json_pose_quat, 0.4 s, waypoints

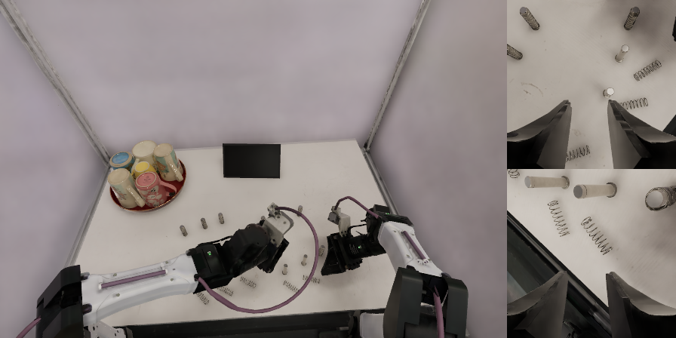R 180 -255 80, 15 67 -72, 38 -72 -59, 39. L 213 -100 164, 54 -63 -56, -76 -65 0, 36. Camera -105 -46 859, 66 -1 -75, -5 -100 -3
{"right": {"position": [0.180, -0.255, 0.080], "rotation": [0.344, -0.916, -0.154, -0.139], "gripper": 0.039}, "left": {"position": [0.213, -0.100, 0.164], "rotation": [0.197, 0.802, -0.369, 0.427], "gripper": 0.036}}

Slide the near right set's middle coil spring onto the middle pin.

{"right": {"position": [0.179, -0.226, 0.066], "rotation": [0.336, -0.804, -0.385, -0.305], "gripper": 0.038}, "left": {"gripper": 0.037}}
